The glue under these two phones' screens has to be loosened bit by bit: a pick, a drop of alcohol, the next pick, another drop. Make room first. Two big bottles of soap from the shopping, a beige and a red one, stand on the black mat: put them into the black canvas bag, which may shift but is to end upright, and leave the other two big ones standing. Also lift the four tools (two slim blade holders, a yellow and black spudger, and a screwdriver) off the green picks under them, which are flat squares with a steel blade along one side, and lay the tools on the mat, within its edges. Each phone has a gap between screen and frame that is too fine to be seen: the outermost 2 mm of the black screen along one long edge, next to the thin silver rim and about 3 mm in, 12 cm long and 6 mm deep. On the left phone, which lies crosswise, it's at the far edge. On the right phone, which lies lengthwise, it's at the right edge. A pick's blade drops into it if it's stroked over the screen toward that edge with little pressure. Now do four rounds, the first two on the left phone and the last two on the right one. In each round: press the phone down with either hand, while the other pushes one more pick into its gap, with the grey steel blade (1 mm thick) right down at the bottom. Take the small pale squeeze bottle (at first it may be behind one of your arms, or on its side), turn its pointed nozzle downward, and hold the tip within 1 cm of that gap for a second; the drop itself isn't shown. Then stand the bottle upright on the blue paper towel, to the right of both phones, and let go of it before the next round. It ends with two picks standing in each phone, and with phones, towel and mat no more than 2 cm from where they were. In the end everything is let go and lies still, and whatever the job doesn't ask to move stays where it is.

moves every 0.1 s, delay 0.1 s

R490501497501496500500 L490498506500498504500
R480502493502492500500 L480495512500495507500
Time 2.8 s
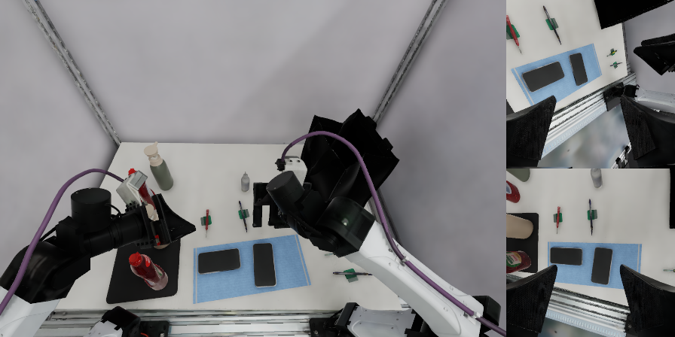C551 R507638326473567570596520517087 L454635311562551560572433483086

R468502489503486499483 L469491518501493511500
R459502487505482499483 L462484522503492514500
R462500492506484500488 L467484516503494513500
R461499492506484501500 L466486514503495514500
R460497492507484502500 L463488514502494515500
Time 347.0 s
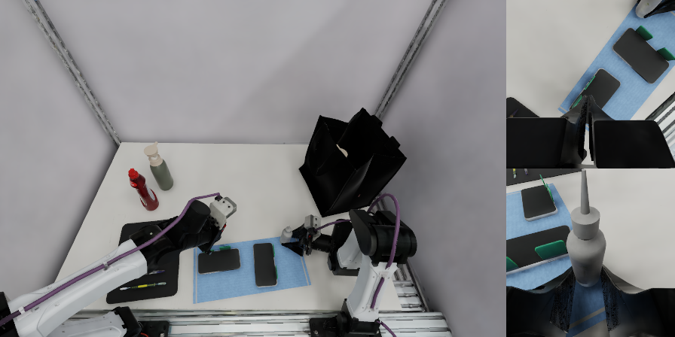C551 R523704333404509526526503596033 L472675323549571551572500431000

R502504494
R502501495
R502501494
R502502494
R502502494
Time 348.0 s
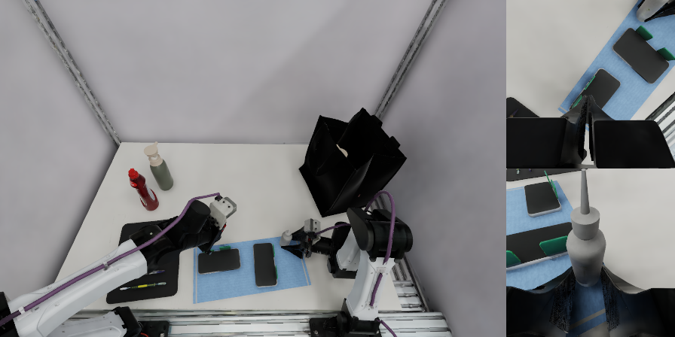C551 R523705331403508524525501597033 L472675323549571551572500431000

hold
hold
R500500500499500500528
R500500500500500500528
R500500500500500500526
hold
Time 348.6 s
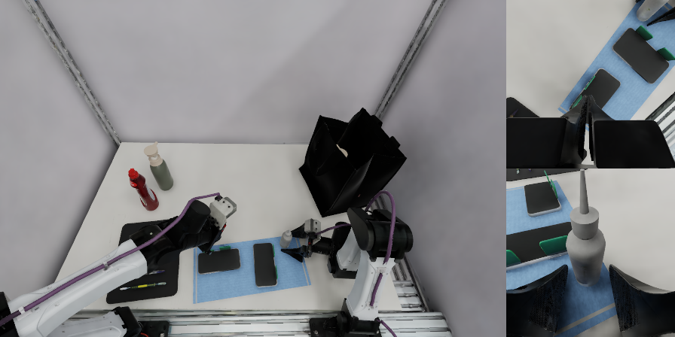C551 R523705331403508525525500597059 L472675323549571551572500431000

hold
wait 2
R509496499499502501500 L500500500500500500540
R517492496499503502500 L500500500500500500540
R528485497501507502500 L500500500500500500540
R533478498503509502500 L500500500500500500523
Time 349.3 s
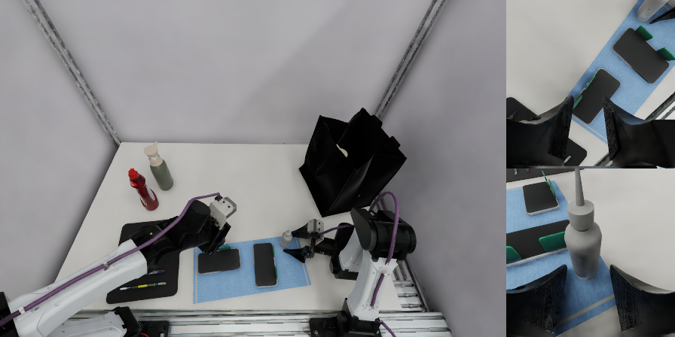C551 R527704331404507528528502596060 L472675323549571551572500431039

R533475503505512499500 L500500500500500500519
R531476506505515498500 L500500500500500500511
R524480512504516496500 L500500500
R519486516502516496500 L499500500
R515491518500515496500
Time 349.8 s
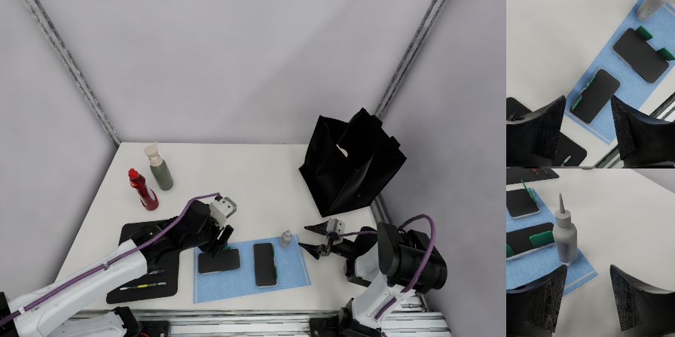C551 R539695334411505545544491589060 L472675323549571551572500431059

R513493519500515497500 L500500500
R511494518499514497500 L500500499
R509495517499513498500
R508494515500512498500
R507495514500511498500
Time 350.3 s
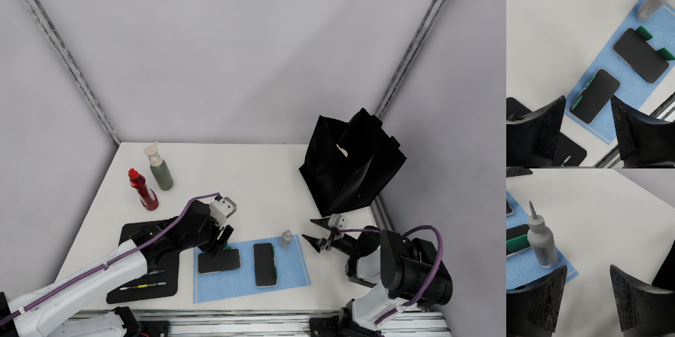C551 R544692340418508557556485582060 L472675323549571551572500431059

R505495513500509498500
R503493512501508498500
R503493512501508498500
R502495510500507499500
R501497508500505500500
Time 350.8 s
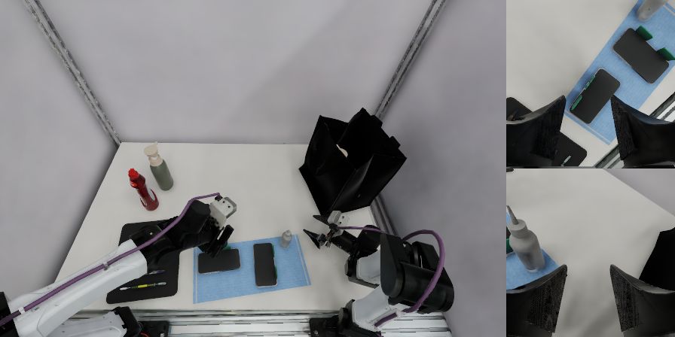C551 R545690343424509564562482576060 L472675323549571551572500431059

R500498506499504500500
R500497504
R499497504
R499497503
R499498503
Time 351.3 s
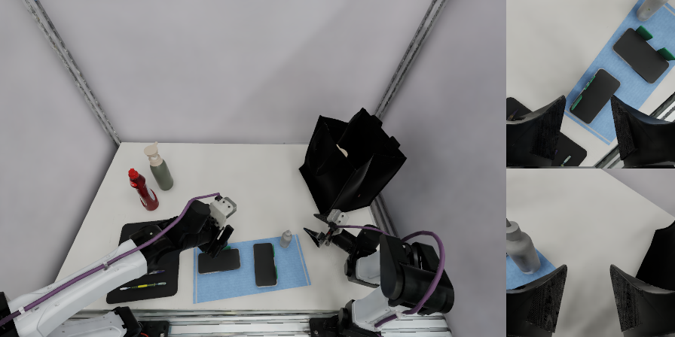C551 R546690344426509566564481574060 L472675323549571551572500431059

R500499502
hold
hold
hold
hold
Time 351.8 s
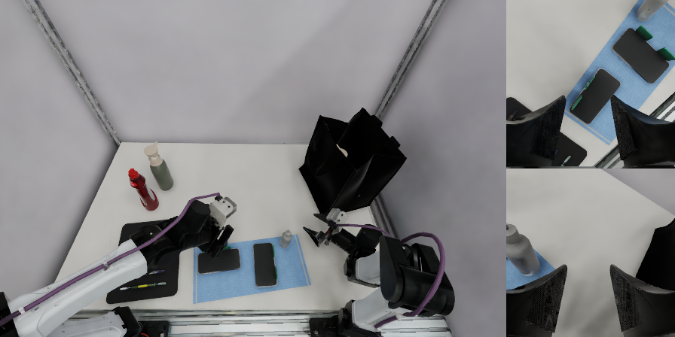C551 R546690345427510567565482574060 L472675323549571551572500431059

hold
hold
hold
hold
hold
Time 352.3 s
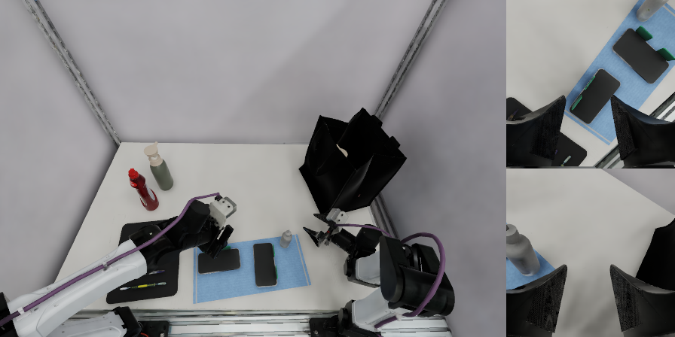C551 R546690345427510567565483574060 L472675323549571551572500431059

hold
hold
hold
hold
hold
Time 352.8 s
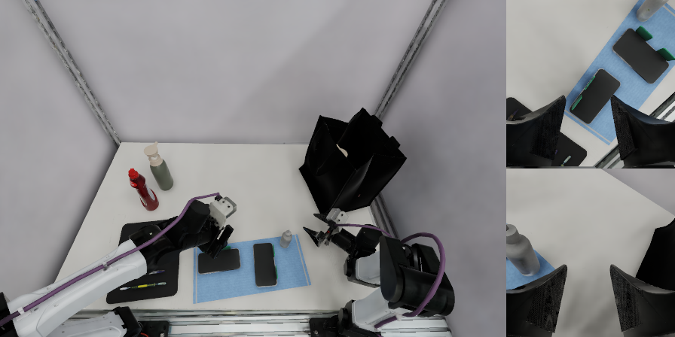C551 R546690345427510567565482574060 L472675323549571551572500431059

hold
hold
hold
hold
hold
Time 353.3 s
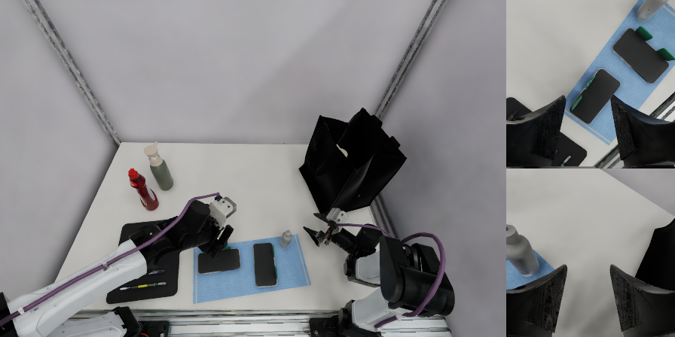C551 R546690345427510567565482574060 L472675323549571551572500431059

done
